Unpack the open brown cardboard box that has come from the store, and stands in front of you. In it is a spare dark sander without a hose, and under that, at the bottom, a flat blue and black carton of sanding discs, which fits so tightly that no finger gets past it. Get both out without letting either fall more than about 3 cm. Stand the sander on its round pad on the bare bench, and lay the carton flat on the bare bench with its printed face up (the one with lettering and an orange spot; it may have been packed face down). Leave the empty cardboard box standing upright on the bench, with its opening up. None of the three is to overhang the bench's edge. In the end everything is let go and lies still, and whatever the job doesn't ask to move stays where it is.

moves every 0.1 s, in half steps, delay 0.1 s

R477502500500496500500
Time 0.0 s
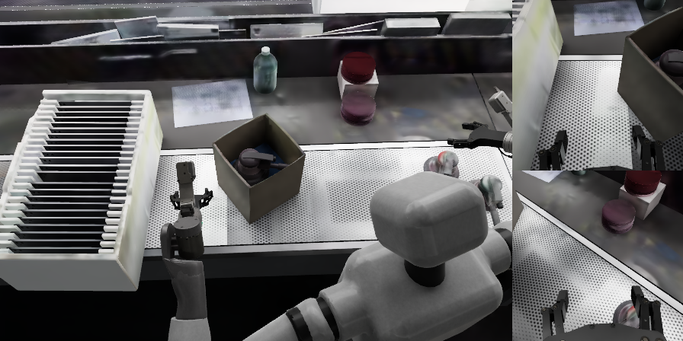C557 R645762454442556559571500570072e688765347 L459766407490559580599500512073e471756281

R453502498499492498500
R412502496499484496500e514484526
R383502497499480496500e514480543
R374508493498478493500
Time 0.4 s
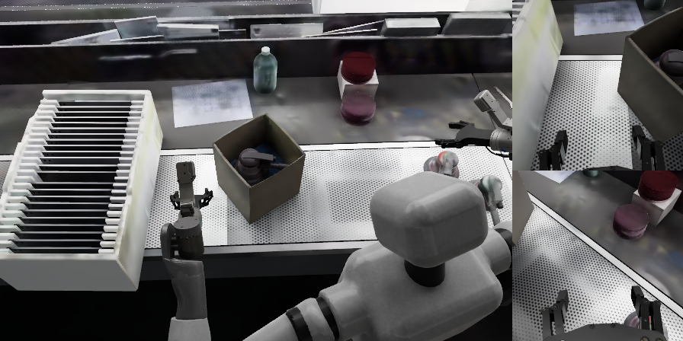C557 R633762454439557555566499575072e689764351 L459766407490559580599500512073e471756281

R373504495498476493500
R379502496499478496500
R387500496499480496500
R392500495499480496500
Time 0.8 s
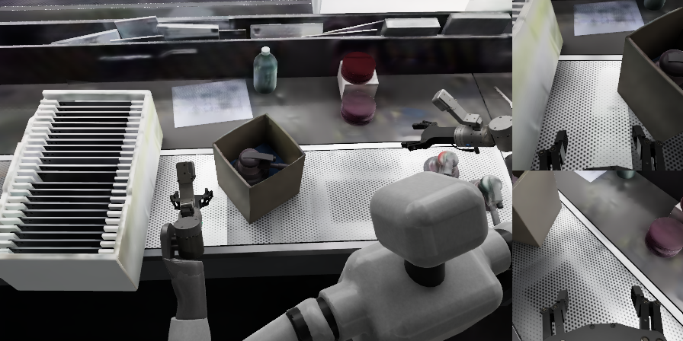C557 R605764453433561543553499585072e687762366 L459766407490559580599500512073e471756281

R398498497499482496500
R405498499499484498500e476484570
R410498498500484498500e475482566
R418502500501486496500
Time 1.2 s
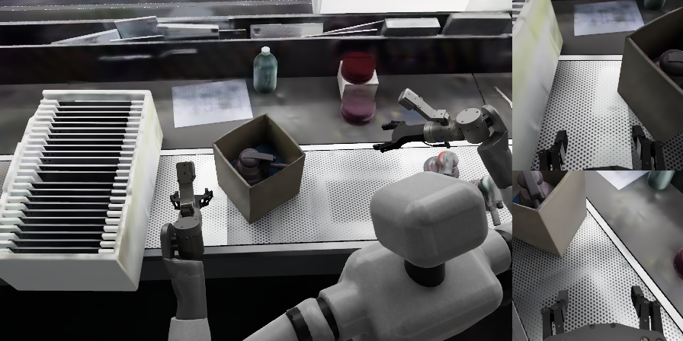C557 R586765452431563534543498590072e681760381 L459766407490559580599500512073e471756281

R414500499499486496500
R407500499499484496500
R407502501499482496500
R391500499499482496500
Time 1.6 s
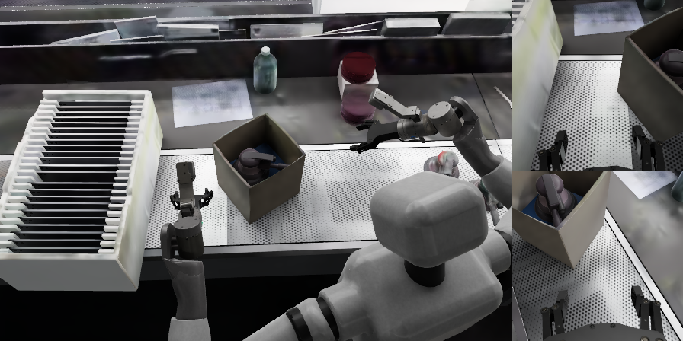C557 R568766452429566525532499595072e672757394 L459766407490559580599500512073e471756281

R381500497499480496500
R375500495499478496500
R374500499499478496500
R373500497499478496500
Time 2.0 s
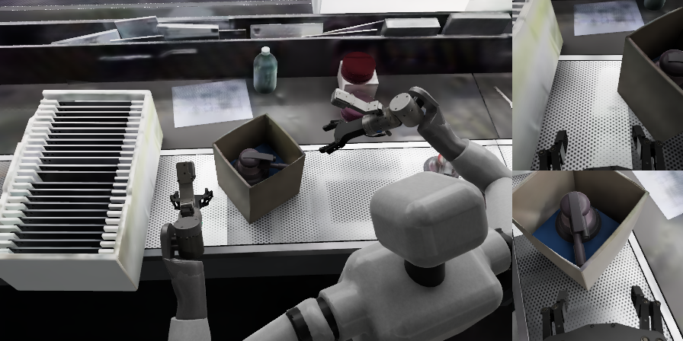C557 R546767451428568515520499598072e657753406 L459766407490559580599500512073e471756281

R374502499499480496500
R381522499499484496500
R386540502499488496500
R411556500499494498500
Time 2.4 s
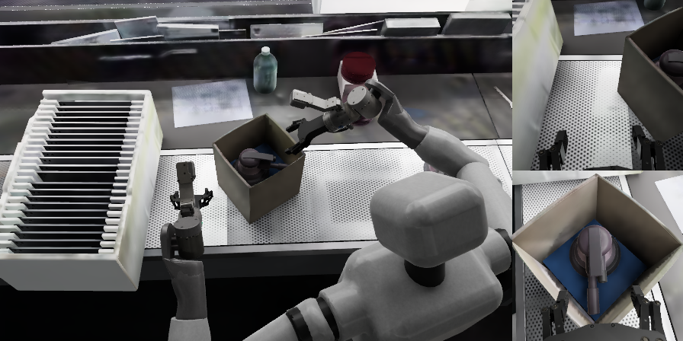C557 R518771451429570504506500600072e635748413 L459766407490559580599500512073e471756281

R432560501
R454552503e460502496
R468538498e471496499
R487516503
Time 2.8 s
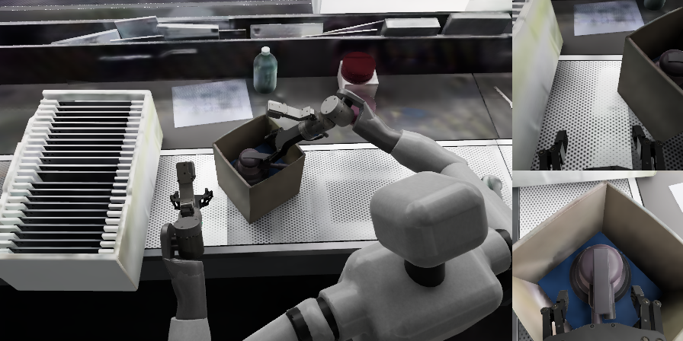C557 R507781452429570504506500600072e625748413 L459766407490559580599500512073e471756281

R494504499
hold
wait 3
R489510503500496500500
R482518508500492500500
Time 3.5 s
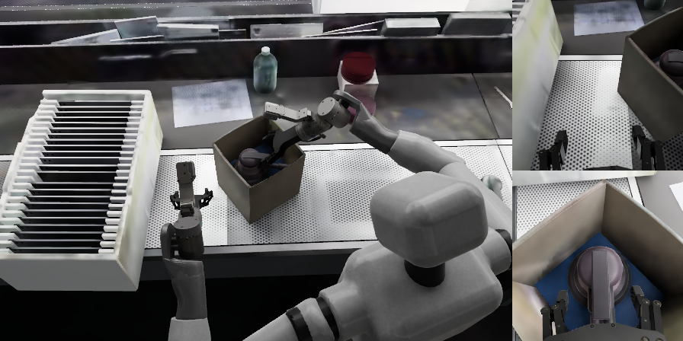C557 R506782452429570503505500600072e623747413 L459766407490559580599500512073e471756281

R473530508500492498500 Le487468486
R467536508500494498500 Le484456482
R462540503 L495502497
R463540501
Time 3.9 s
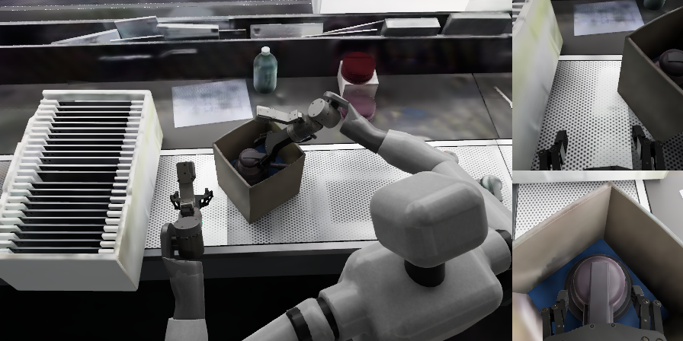C557 R499788453429570500500500600072e615745412 L459766407490559580599501512073e469751279

R473530499 Le487460486
R484520500 Le484450483
R493508502500500500460 L498504500
R498502500500500500460
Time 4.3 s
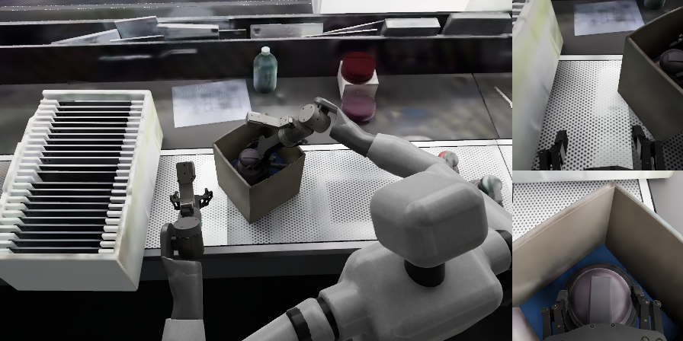C557 R495793453429571500500500600068e610745410 L459767406490559580599501512073e468747278

R500500500500500500460
R500500500500500500460
R500500500500500500460
R500472500
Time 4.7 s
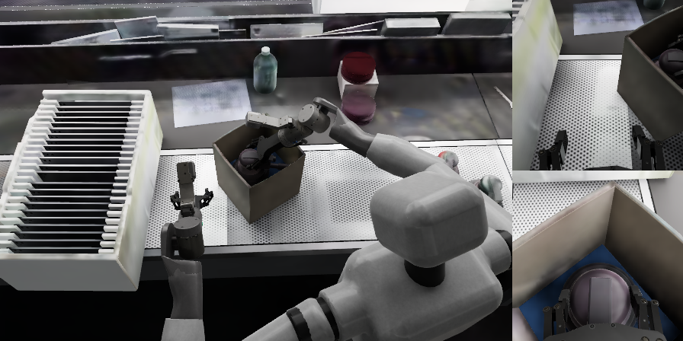C557 R495793453429571499500500600068e609744411 L460767407490559580599500512073e468746277

R500442500
R498384501
R491336502 Le494476492
R500318506505502505490 Le494474492
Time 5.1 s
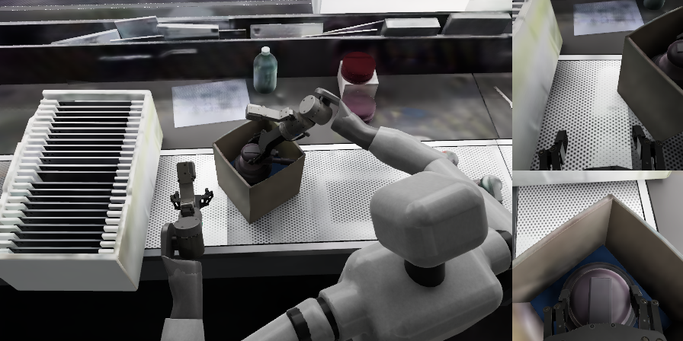C557 R496777453431572499501502600068e611739413 L460766407490559580599500512073e467745277

R516324510505504505490 L499502498
R565382527503516505490
R608434540503528505490
R608478538501526502490
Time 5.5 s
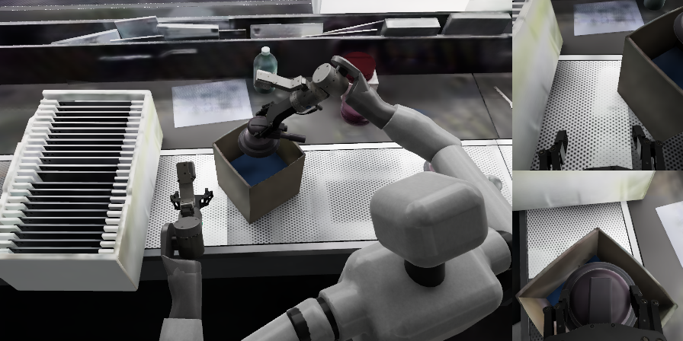C557 R509754458431572509513500599068e619731417 L459767407490559580599500512073e467743276

R582486525501518504490 Le495478495
R566484517501514504490 Le495478495
R570490524504516501490
R583490531504520501490
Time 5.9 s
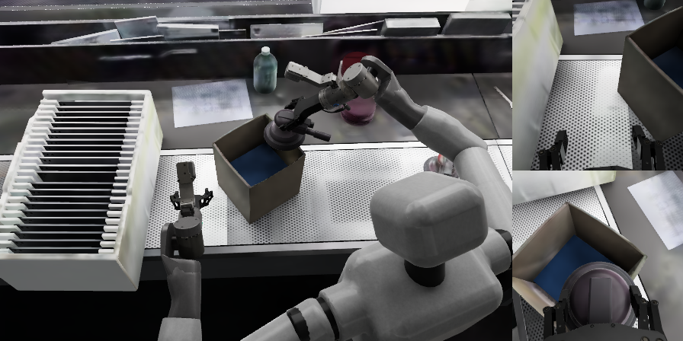C557 R525754462432572517526501596068e637734418 L459767407490559580599501512073e466740276

R593488532504522501490
R619488543504528501490 L514500512500500500467
R637488545504534501490 L525498523502502500467
R648490550504536501490 L551498542502504500479
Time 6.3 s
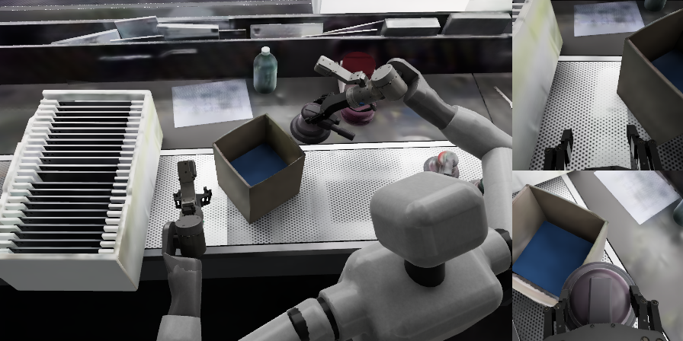C557 R549755470438572531546501589068e656732414 L462766409490558581599500512044e464730279

R646488549503536503490 L568498556502504500496e467258572
R648488550503536503490 L566502556499504506500
R647488547503536503490e590478446 L576516560496506507500e501352618
R648488550503538503490e584468445 L584518560497510503500e503436610
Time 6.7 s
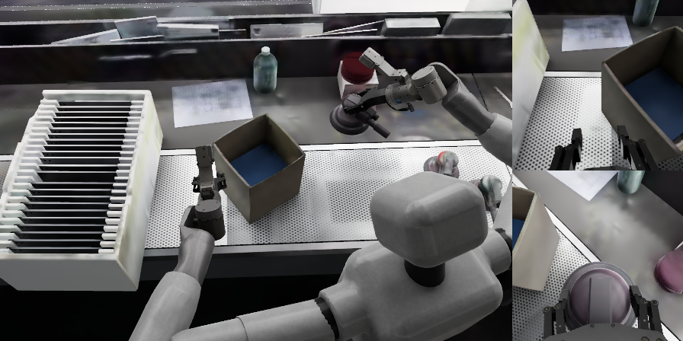C557 R579755479448572546567501574068e675731405 L475764422491556582599501511040e461701294

R652488551504538501490 L582510560498508500500
R650490550504538501490 L577504563500504500500
R648486550504538501490 L578502565502506500500e502510589
R648498550504536501490 L578502565502506500500e485568575
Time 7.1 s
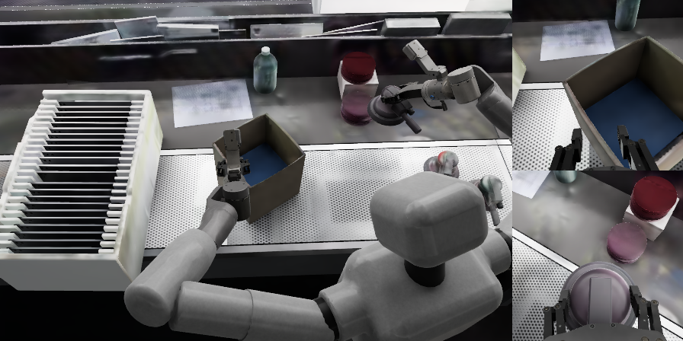C557 R606756487461572557583500556068e687727395 L489764433493555583600500508040e462694312

R648508552504536501490 L578504565502504499500
R601564534502526500490 L579506561503506495500
R540554514501510502490 L551508534502504492500
R503528497 L519510513500500492500e498572510
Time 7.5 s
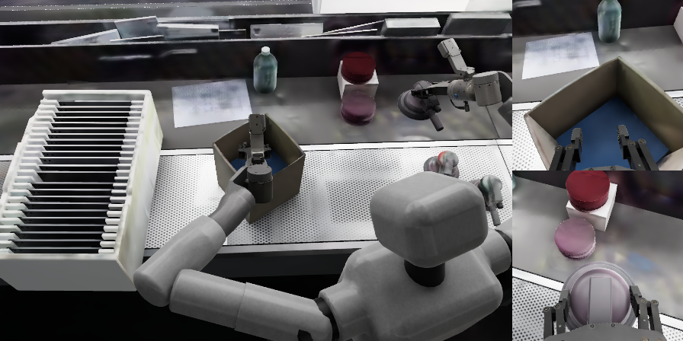C557 R630764495473571565592500538068e694724387 L502764445495553584600502504040e460712324

R502484507 L508508502500498494500
R502480509506502501490 L504504501
R502480509 L506502501
R500482506 L506502500
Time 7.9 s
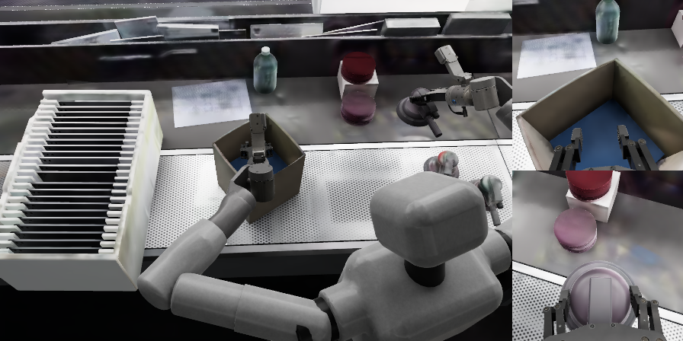C557 R630767495473572564592500539068e694724387 L503764446496553584600500505040e459720325

R499488504 L506502500
R500492502 L506500501
R500494502
R500496502
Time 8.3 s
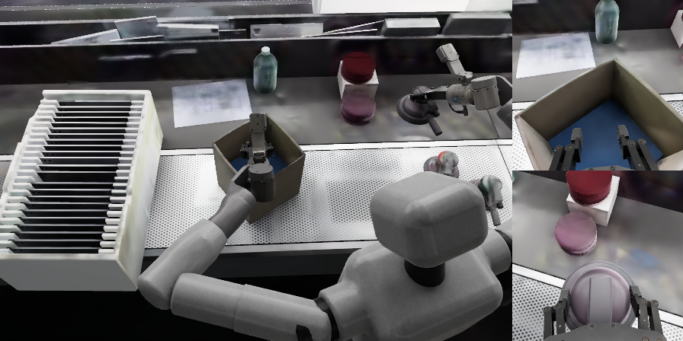C557 R630765495473571565592500538068e694724387 L503765446496553584600499505040e459720325

hold
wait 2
R500536500
R502574500
R506630493
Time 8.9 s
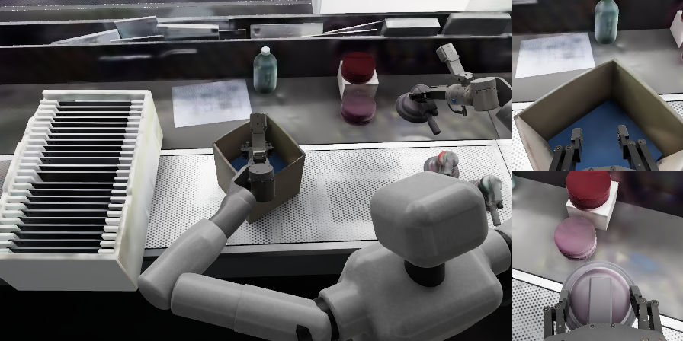C557 R630770496472569567592500538068e694725387 L503765446496553585600499505040e459720326

R508656494
R510668492494502499490
R507668489494502499490
R507642489
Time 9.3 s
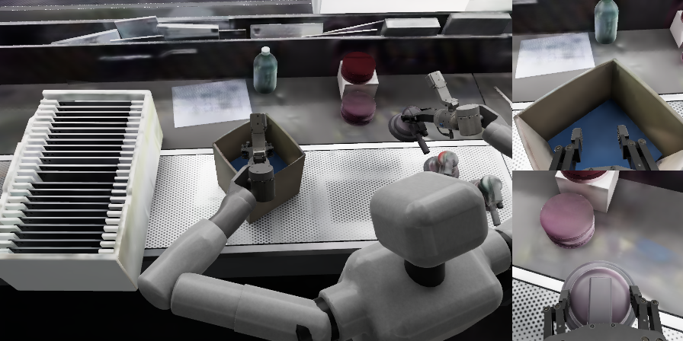C557 R631796497473569567593500538068e693730387 L503765446496553585600499505040e459720326

R507616489e481554503
R505578495e485544500
R503554497
R501534496
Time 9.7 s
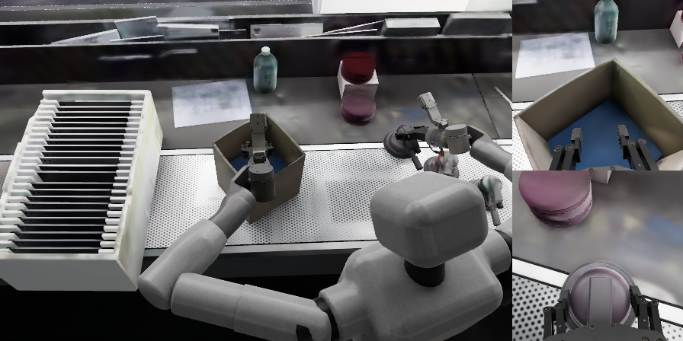C557 R632816496473570566593500537068e689739389 L503765446496553585600499505040e459720326

R501528496
R501522494
R501512494
R501510494
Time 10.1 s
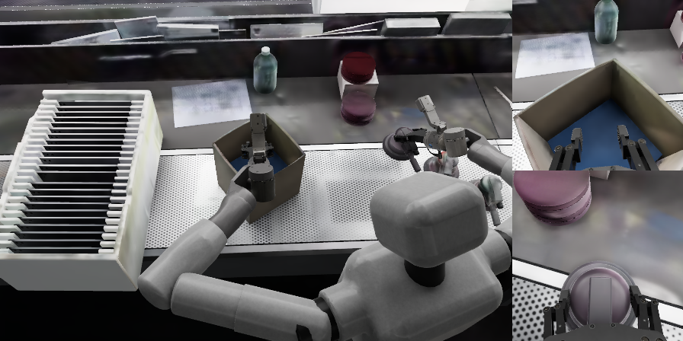C557 R632818497474570566593500537068e688740389 L503765446496553585600499505040e459720326

R501510494
R501510494
R501510494
R501510494
R501510494
R501508494
R501506496
R501504496
R501504496
R501504496
R500504498
R500504498
R500504498
R500504498
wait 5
L492498498500500502500e499498496
L470492495500500508500e496490484
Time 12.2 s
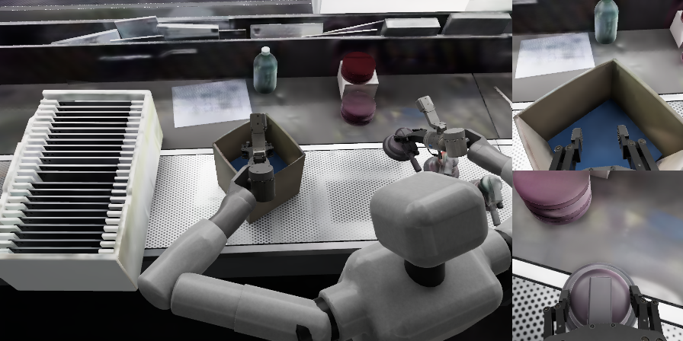C557 R632819496473570566593500537068e688740389 L503764446497553584600499505040e459719324

L439482487500498515500e492478467
L409474477501494521500e490470450
L385466465500492525500e489468435
L370462453498490524500e493470420
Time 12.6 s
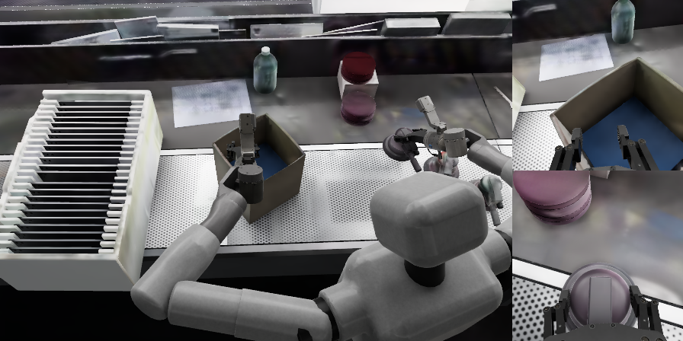C557 R632819496473570566593500537068e688740389 L487760441487552584599513507040e458715315

L357458437498486524500e496476408
L355460422497484520500e503488400
L362470409494482515500e508504397
L374480402494482509500e513524398
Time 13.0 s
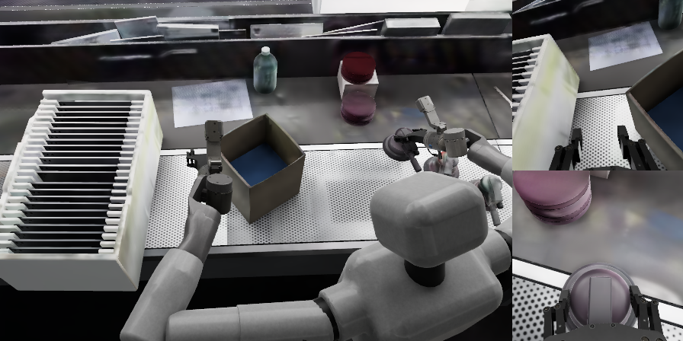C557 R632819496473570566593500537068e688740389 L458753426471552580595528516040e458714296

L397494402496484501500e518544404
L423512406498486493500e524562415
L453528418497490487500e526574430
L481540435498494483500e527588451
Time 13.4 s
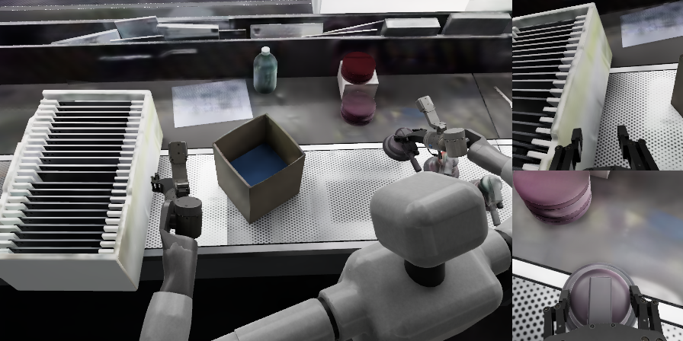C557 R632819496473570566593500537068e688740389 L441755407465556575593526524040e462725280

L512542460501500480500e528606470
L536538487504506476500e527602492
L552530505505510479500e525590508
L560524515505510481500e522582520
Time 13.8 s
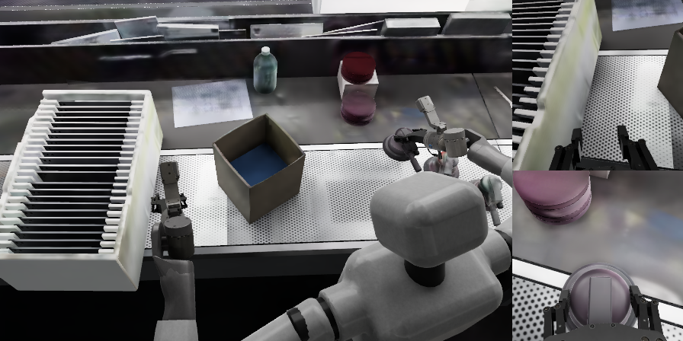C557 R632819496473570566593500537068e688740389 L446764402476560577597511522040e467742276

L564518522504512483500e518570527
L560510525505514487500e516554527
L547504520504510491500e511540521
L530502512501506494500e507524514
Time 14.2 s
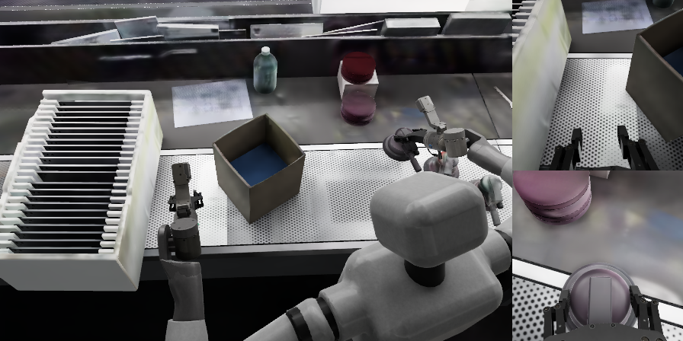C557 R632819496473570566593500537068e688740389 L458766406489559580599501514040e470754280

L513500505e502510507
hold
hold
hold
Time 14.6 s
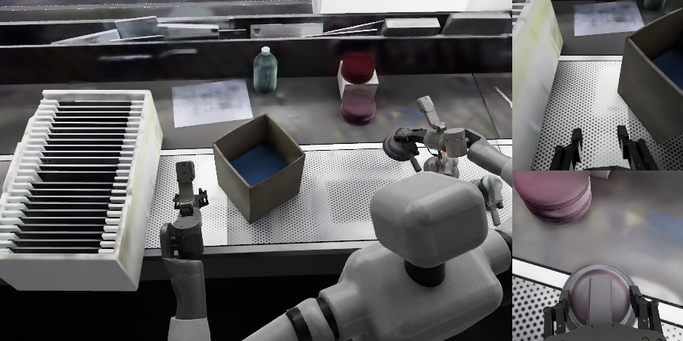C557 R632819497473570566593500537068e688740389 L459766407490559580599500512040e471756281

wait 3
R500502498500500500514
R500502498500500500505
hold
R499490506
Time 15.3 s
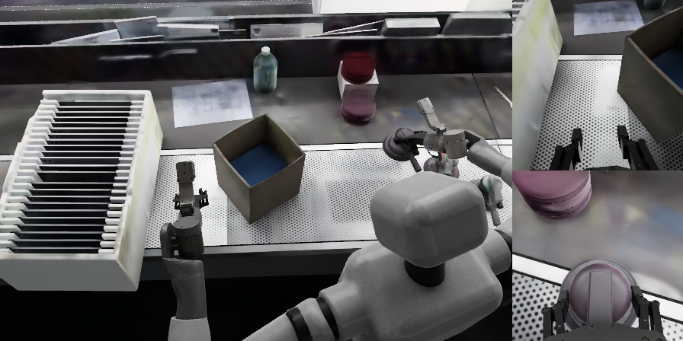C557 R632821495474571565593500537071e688740389 L459766407490559580599500512040e471756281

R499490506
R499490506
R502480492
R507470479
R518458463
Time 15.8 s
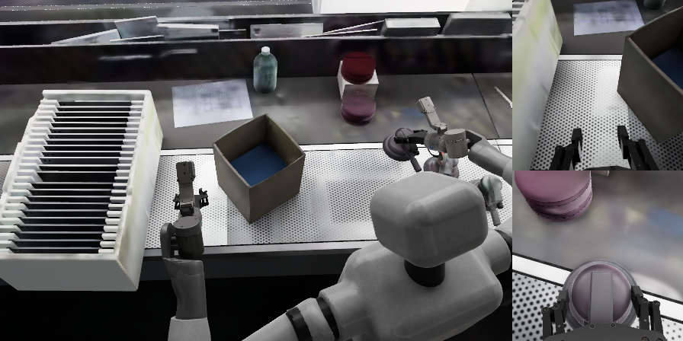C557 R632817494473571566593500537071e691737387 L459766407490559580599500512040e471756281

R521448452
R479418468505488503468
R436394484510474509468
R402394496510474511480
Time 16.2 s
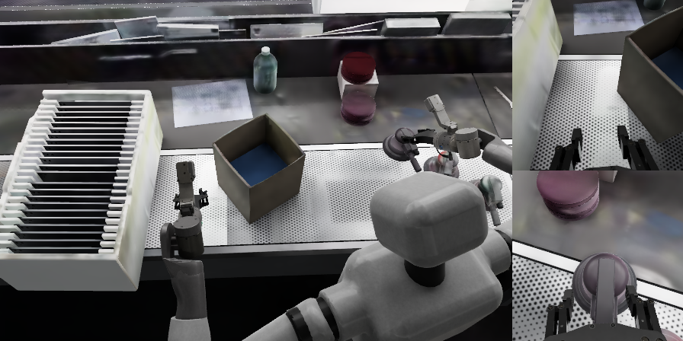C557 R628801487465568565589502546044e695730384 L459766407490559580599500512040e471756281

R391410499509482506495
R367434497507486506500
R358450499505490505500
R354456498505490505500e436582550
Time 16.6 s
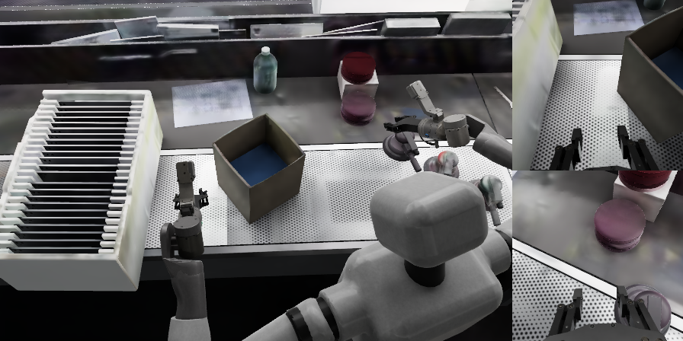C557 R604788487457564564584503554040e689735389 L459766407490559580599500512040e471756281

R354456498505490505500e421582550
R354460496502492507500
R358460499503494505500
R358460499503492505500
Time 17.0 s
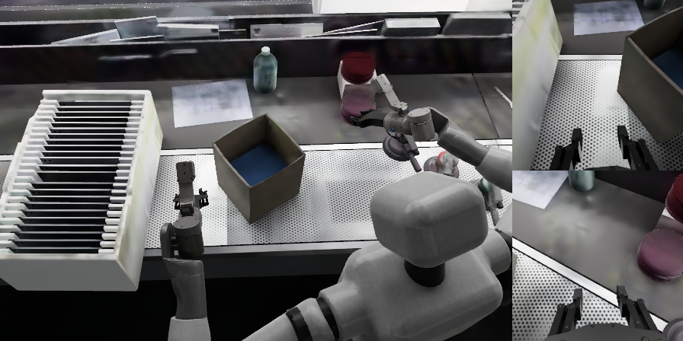C557 R575779487452561564581503558040e672748400 L459766407490559580599500512040e471756281

R356464497501492504500
R360462500503492503500e381526540
R356462497503492503500e376518533
R359472487501494504500
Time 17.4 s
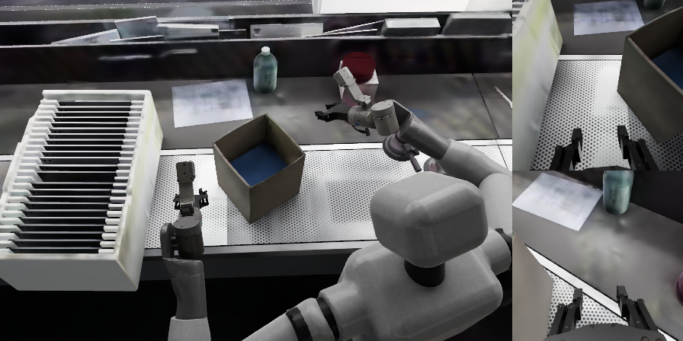C557 R545772486447559562578504563040e649753408 L459766407490559580599500512040e471756281

R359480479501494502500
R378496467
R398504462
R429510470
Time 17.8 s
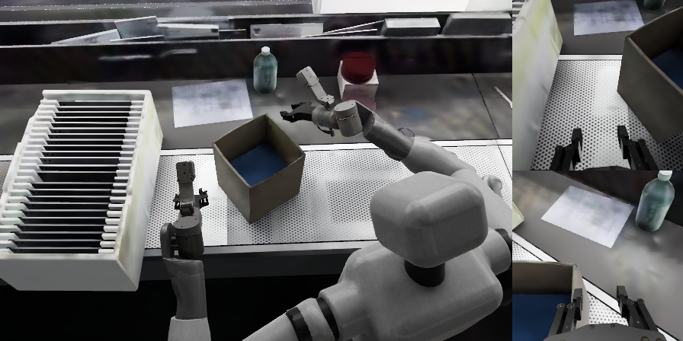C557 R521770481445557561576504564040e630753411 L459766407490559580599500512040e471756281

R452510478
R480506491
R493504496
hold
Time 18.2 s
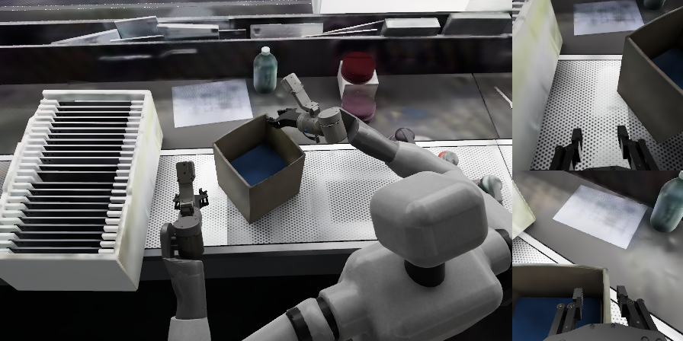C557 R514771478445558561576504565040e623754410 L459766407490559580599500512040e471756281

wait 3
R499516504
R499530506
R498550510
R497562512
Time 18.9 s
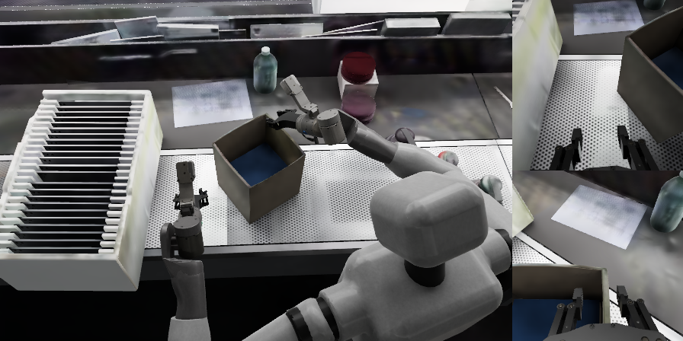C557 R514776479445557561576504565040e623754409 L459766407490559580599500512040e471756281

R500554508498502500500
R501538504
R500518502500500500460
R500508500500500500460
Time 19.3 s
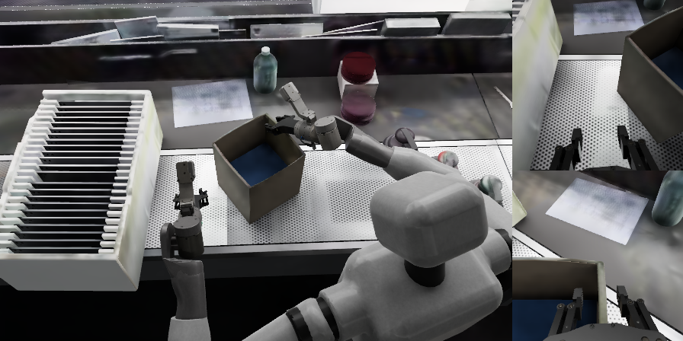C557 R514784481445557561577504564025e623756409 L459766407490559580599500512040e471756281

R500502500500500500475
R499502498500500500488
R500502498500500500489
R500502498498500500489
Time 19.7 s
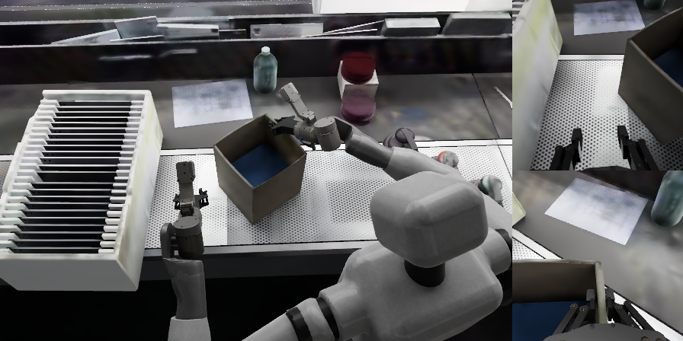C557 R514784481446557562577504564012e623756409 L459766407490559580599500512040e471756281

R512488495501504496490
R522474493504506493490
R550472488503514497490
R578474485504522501490e534548471
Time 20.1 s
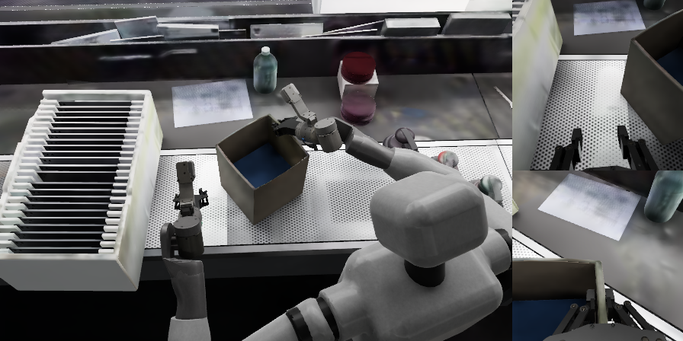C557 R519782479452559565580500559012e625759407 L459766407490559580599500512040e471756281

R591482484503526503490e538556462
R589490481501526502490
R588492479500524502490
R589490481501524502490
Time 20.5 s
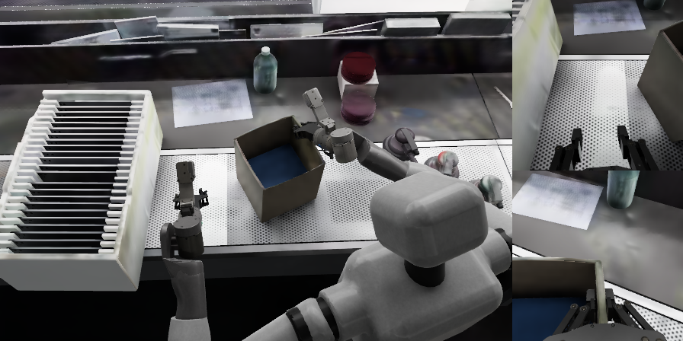C557 R538781475465559573590499543012e632768400 L459766407490559580599500512040e471756281

R591490482501524502490e529546452
R593490482501524502490e522548446
R583492484501522504490
R572494485501518504490
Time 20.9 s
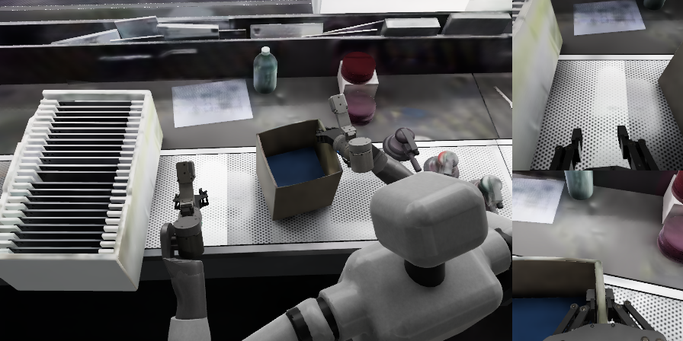C557 R554781471476558578596499530012e638775392 L459766407490559580599500512040e471756281

R567502488501516504490
R565508489500516506490
R544514490500510506490
R526518494500506506490e503522457
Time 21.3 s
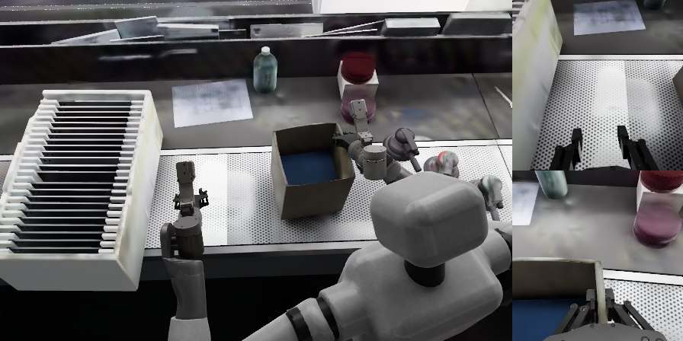C557 R568782469483557580598503518012e641781382 L459766407490559580599500512040e471756281

R513514497499504504529e493516469
R505510495498502501529
R500502498500500500522
R502500500500500500505
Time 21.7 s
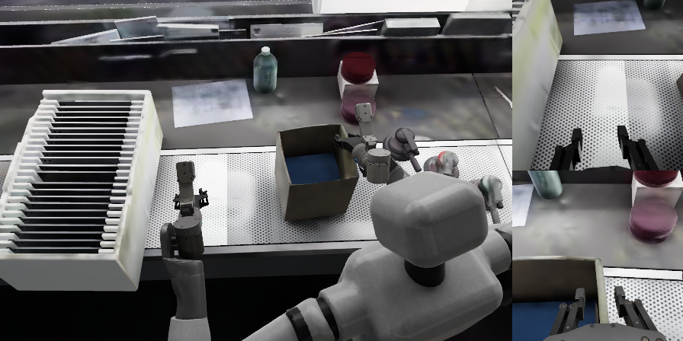C557 R569784468483557580598505517039e641783378 L459766407490559580599500512040e471756281

hold
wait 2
R500474498
R501450496
R487434503504480501500e469504498
